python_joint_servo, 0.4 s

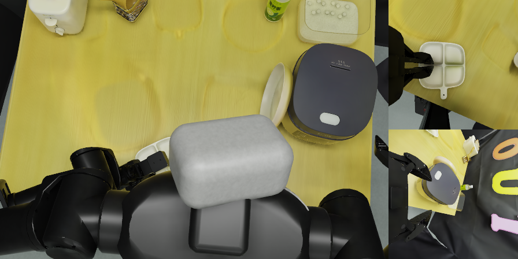R joints 33 -8 -60 -139 -1 42 78, 261 -450 282, 74 30 -60, 38 -92 0, 92. L joints 25 61 -37 -141 24 61 6, 111 175 20, 15 -27 -95, -87 -49 0, 4. Camera 60 37 1268, 16 1 -99, 8 -100 0
right.servo_j([0.569, -0.137, -1.052, -2.422, -0.025, 0.739, 1.368])
right.gripper.move(0.092)
left.servo_j([0.442, 1.061, -0.648, -2.467, 0.415, 1.063, 0.109])
left.gripper.move(0.004)

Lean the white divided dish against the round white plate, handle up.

left.servo_j([0.442, 1.058, -0.616, -2.480, 0.458, 1.078, 0.103])
left.gripper.move(0.000)
